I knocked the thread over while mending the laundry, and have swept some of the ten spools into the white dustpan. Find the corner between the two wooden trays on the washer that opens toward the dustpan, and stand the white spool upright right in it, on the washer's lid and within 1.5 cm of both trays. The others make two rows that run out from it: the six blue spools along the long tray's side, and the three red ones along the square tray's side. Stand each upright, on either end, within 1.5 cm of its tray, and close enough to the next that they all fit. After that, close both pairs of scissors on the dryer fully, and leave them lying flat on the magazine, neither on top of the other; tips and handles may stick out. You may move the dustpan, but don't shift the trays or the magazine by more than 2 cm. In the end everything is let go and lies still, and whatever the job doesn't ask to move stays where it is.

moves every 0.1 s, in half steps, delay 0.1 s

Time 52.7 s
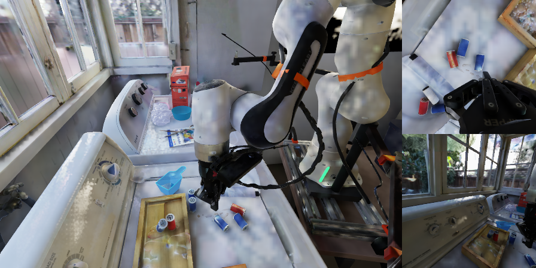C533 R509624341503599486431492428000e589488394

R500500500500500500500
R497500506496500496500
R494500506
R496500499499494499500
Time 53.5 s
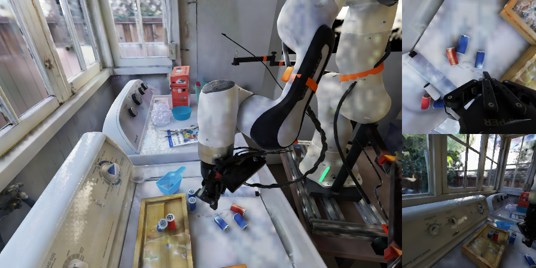C533 R509624342500599489430492429000e590487393

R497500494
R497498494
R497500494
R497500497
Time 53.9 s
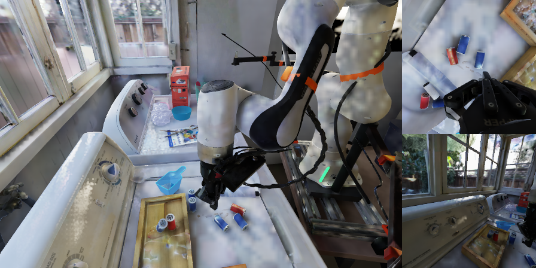C533 R508624341501599489432492427000e590487393

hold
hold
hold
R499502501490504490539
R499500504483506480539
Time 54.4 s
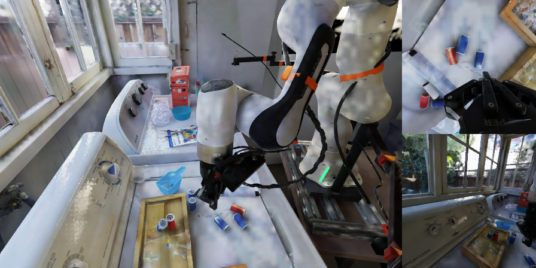C533 R508623341501599488431492428001e590487393

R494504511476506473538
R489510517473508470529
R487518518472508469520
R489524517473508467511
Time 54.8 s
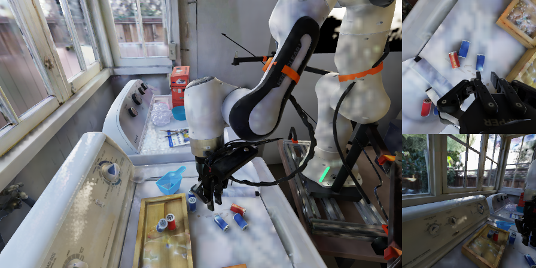C533 R509623342514596477428494431033e587488395

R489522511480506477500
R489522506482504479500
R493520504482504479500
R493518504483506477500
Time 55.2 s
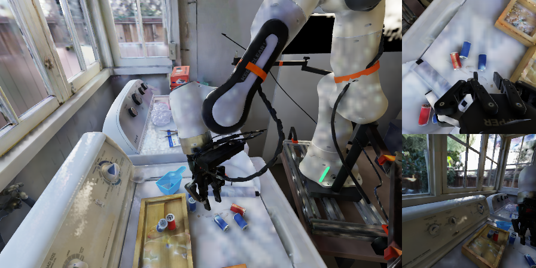C533 R509626344526590466425496434041e580491397

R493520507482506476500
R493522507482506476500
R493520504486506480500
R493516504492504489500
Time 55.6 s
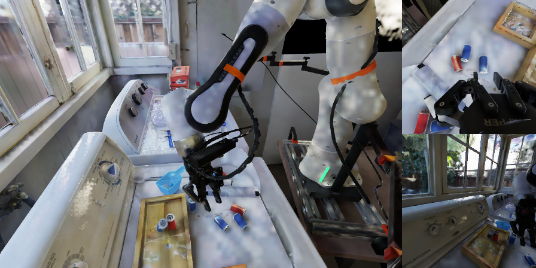C533 R509627345535583457424499435041e575495400

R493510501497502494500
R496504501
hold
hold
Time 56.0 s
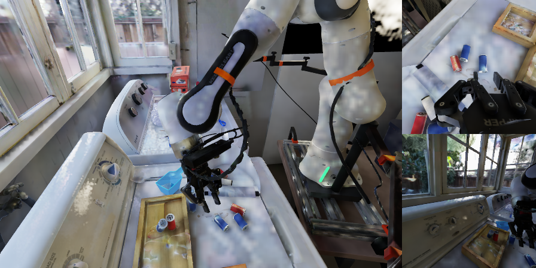C533 R509629345538581455423500436041e571497401

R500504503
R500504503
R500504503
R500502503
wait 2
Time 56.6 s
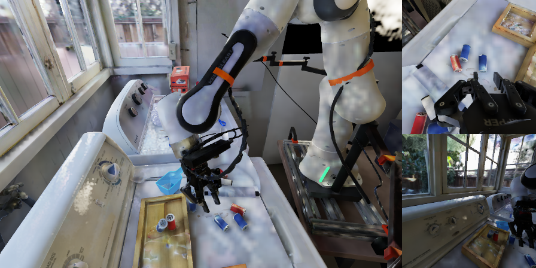C533 R508629345538581454423500436041e571497401

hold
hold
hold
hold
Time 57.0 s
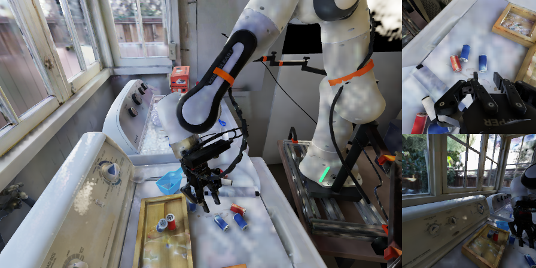C533 R509629345538581455423500436041e571497401

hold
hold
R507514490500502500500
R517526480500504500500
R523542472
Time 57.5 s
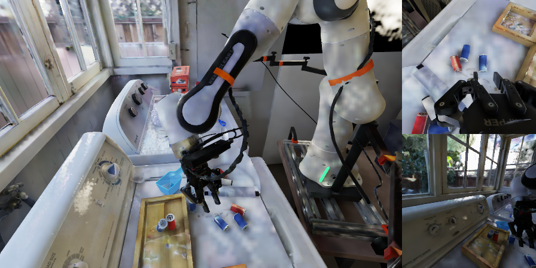C533 R509629345538581455423501436041e571497401

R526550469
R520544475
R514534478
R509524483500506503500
